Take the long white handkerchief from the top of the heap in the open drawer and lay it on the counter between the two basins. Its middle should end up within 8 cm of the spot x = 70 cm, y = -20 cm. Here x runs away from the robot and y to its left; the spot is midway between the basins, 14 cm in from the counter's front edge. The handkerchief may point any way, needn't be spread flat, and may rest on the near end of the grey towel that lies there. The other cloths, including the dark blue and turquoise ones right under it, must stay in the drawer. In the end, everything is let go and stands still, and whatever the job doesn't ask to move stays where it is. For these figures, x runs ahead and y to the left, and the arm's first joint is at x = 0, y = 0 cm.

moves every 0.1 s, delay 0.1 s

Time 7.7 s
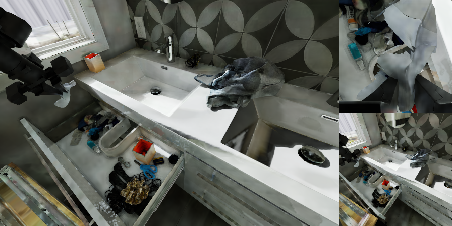C545 R399567345508591540584472547010

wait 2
R508500503501504501490
R530500512504512502490
R562499523509523504490
R594499526513534505490
R620500521516541506490
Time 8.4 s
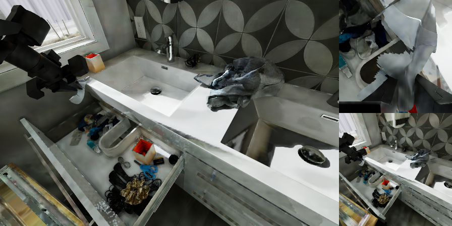C545 R416567350514588545593472525010

R639502507518545507490
R649505489520546506490
R648505470521545505490
R636506455520541503490
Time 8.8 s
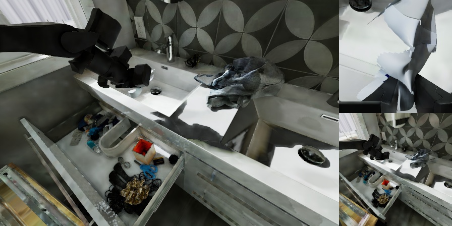C545 R472570350538578550590482459010

R614505449518534502490
R585505453514526501491
R550503469509515500491
R519501488504506500491
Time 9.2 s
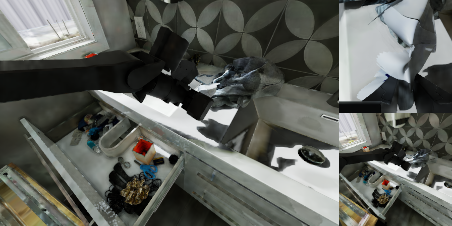C545 R514573330558568544562497422010

R503500500
R499499503
hold
hold
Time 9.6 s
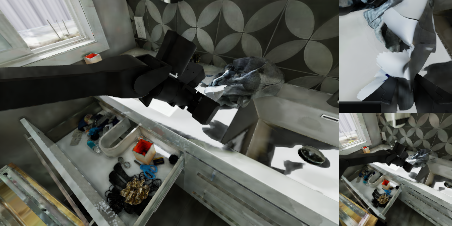C545 R516573329560567544560499420010

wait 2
R501509500
R501527500
R499534500
R499522500
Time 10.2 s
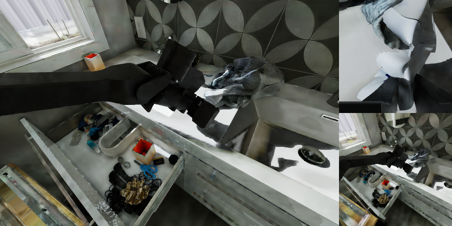C545 R516579329560567544560499420010

R500504500
hold
hold
hold
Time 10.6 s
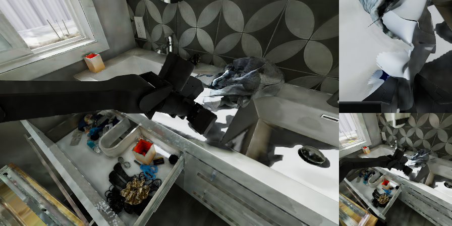C545 R516582329560567544560499420010

hold
R500500500500500500540
R499499501500500499540
R500500500500500500540
R500501501500500500518
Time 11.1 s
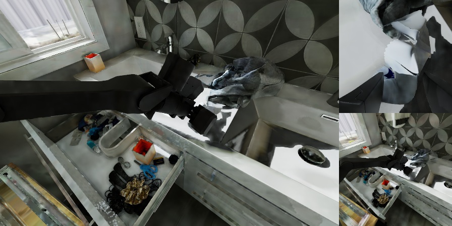C545 R516582329560567544560499420046

hold
hold
hold
R498495498500500500530
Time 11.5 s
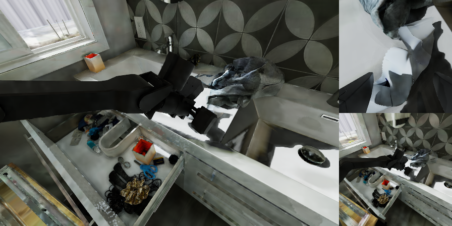C545 R516582329560567544560499420056

R497489497500500500530
R496486497500500500517
R496485498
R495487496
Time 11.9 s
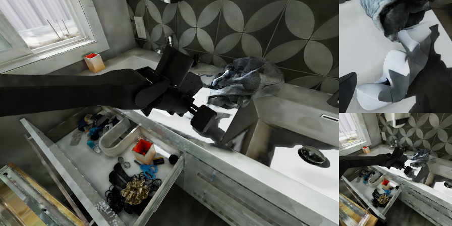C545 R515578328560567544560499420087

R494488495
R493487494
R492487495
R492488495
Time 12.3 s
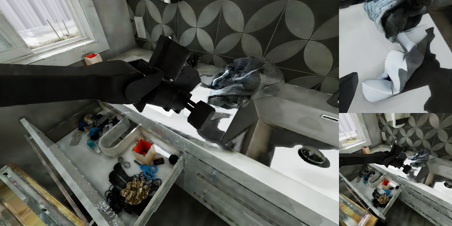C545 R512573326560567544560499420085

R492488495
R493487494
R494488495
R497494497
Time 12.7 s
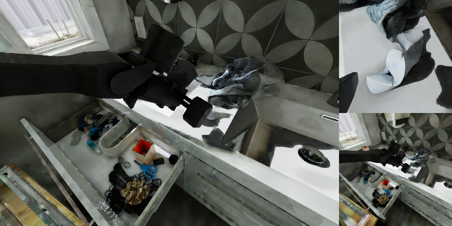C545 R510568324560567544560499420085

R499498499
hold
hold
hold
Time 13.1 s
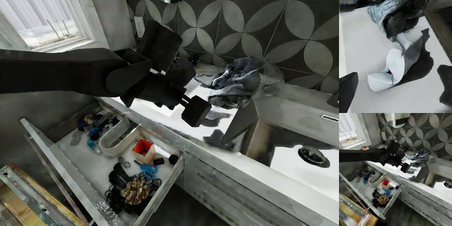C545 R509567324560567544560499420085

hold
hold
hold
hold
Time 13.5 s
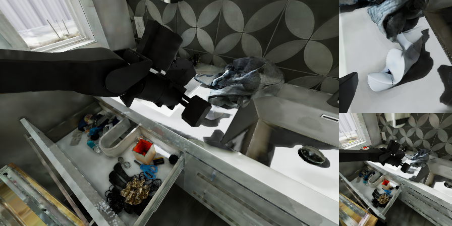C545 R509567324560567544560499420085

hold
hold
hold
hold
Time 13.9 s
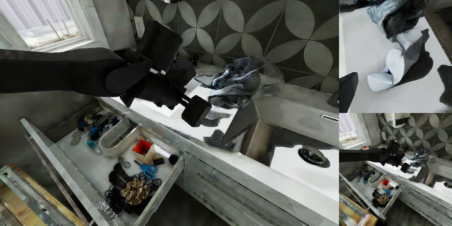C545 R509567324560567544560499420085

hold
hold
hold
hold
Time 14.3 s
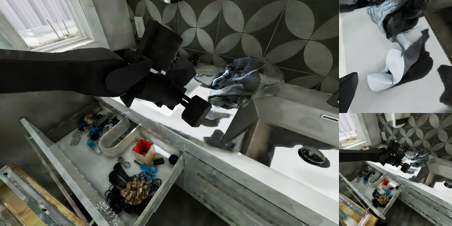C545 R509567323560567544560499420085

done
